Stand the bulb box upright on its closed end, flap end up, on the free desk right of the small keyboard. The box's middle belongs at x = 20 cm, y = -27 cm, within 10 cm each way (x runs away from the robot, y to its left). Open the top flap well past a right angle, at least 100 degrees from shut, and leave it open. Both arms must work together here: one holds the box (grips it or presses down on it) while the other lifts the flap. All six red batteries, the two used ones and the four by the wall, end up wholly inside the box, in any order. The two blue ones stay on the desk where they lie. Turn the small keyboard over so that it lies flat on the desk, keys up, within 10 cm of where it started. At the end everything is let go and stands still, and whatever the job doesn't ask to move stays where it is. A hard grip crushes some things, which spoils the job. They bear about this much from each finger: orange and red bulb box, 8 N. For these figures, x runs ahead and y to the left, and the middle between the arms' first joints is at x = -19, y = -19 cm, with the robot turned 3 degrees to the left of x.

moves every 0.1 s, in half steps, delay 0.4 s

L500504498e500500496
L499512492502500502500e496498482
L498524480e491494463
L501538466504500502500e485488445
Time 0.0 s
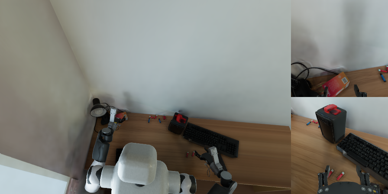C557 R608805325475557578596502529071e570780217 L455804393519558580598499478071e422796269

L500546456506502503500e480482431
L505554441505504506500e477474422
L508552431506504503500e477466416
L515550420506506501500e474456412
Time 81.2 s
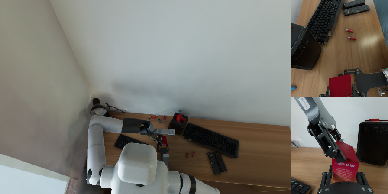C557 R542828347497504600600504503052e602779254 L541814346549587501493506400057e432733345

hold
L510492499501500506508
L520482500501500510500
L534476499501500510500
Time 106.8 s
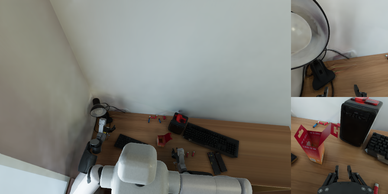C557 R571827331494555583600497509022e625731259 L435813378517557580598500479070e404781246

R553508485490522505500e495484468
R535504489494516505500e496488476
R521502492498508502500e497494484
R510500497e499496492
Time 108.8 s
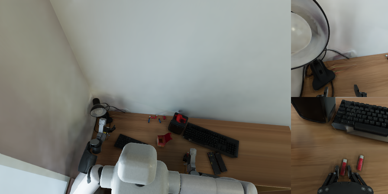C557 R593840325510571570599500486022e624727256 L435813378517557580598500479070e404781246

R500502498500500500492
R500500498500500500492
R498500498500500500492
R502466502502500500492
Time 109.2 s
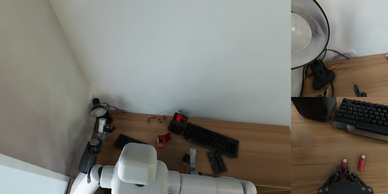C557 R593841325510571570599500487010e624727256 L435813378517557580598500479070e404781246

R506430505506500499492
R522406526518502498492
R530404540524502496492
R534406543526502496492
R532406543526500496492
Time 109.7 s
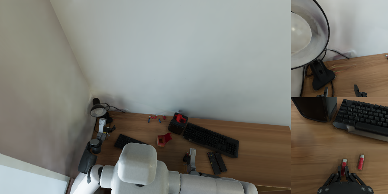C557 R593835324509570570599500487010e624724252 L435813378517557580598500479070e404781246

R532406543524500496492
R532404543524502496492
R532404543526502496492
R530406544526500496492
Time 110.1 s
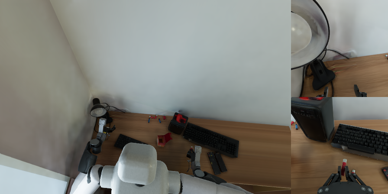C557 R598817332511558581599500487010e620715241 L435813378517557580598500479070e404781246

R532406541526500496492e485474483
R532404541526500496492e487476487
R518448523512500497492
R509482507
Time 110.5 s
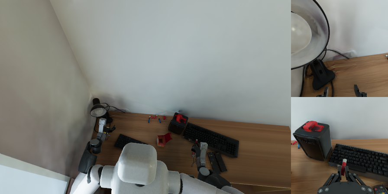C557 R604799340512543589599500487010e616709234 L435813378517557580598500479070e405781246

R500496502
R498496500
hold
hold
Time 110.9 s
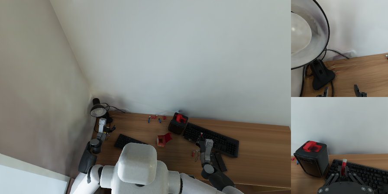C557 R608787346513533593599500486010e614707232 L435813378517557580598500479070e405781246

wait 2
R492502505500496500492e502504502
R465508517498488502492e509518507
R429518534497476506492e517536517
R390522548497464508492e526552528
R358522554497452508492e532564541
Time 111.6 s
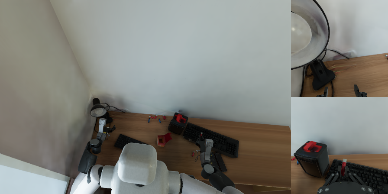C557 R608787346512533593599500487010e615708232 L435813378517557580598500479070e404781246

R328518555495440508492e533568557
R309512547494432505492e533568575
R302504531494426497492e528562592
R304500511493420489492e521548607
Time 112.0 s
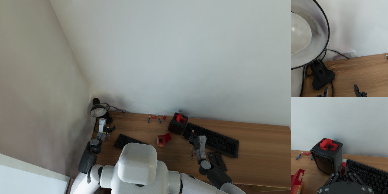C557 R587792354487537592599504512009e618716238 L435813378517557580598500479070e404781246

R320498489492418481492e514530621
R351504473489420471492e503510626
R388510461489426463492e491484629
R430508462490430451492e481454632
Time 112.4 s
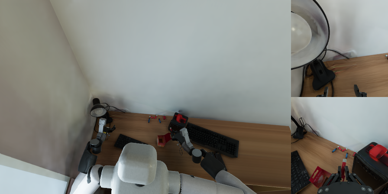C557 R547796358443545569579506561009e623726254 L435813378517557580598500479070e404781246

R475500472491440443492e470434619
R514498481491452439492e460422600
R540490493493464438492e453412582
R558480503495476438492e449408563
